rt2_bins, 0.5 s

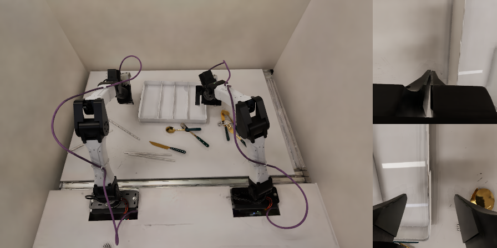R 485 -132 53, 51 -1 -86, -5 -100 -1, 80. L 509 282 49, 51 -20 -84, -5 -98 21, 0. Camera -186 10 954, 52 -2 -86, -3 -100 1

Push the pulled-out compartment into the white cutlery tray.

0 128 128 128 128 128 128 0 128 127 127 127 128 127 255
